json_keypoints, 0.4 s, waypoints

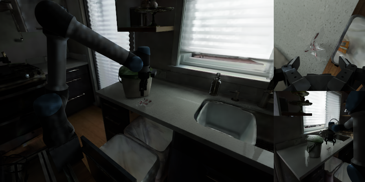R 539 -115 121, 0 0 -100, -85 -53 0, 85. Camera -52 -702 543, 60 67 -44, 74 -68 -2
{"arm": {"points": [539.3, -115.4, 240.7, 583.3, -87.4, 120.6, 494.5, -143.1, 120.8]}}

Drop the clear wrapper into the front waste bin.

{"arm": {"points": [563.6, -110.3, 229.3, 604.0, -77.9, 109.0, 521.7, -143.1, 109.6]}}
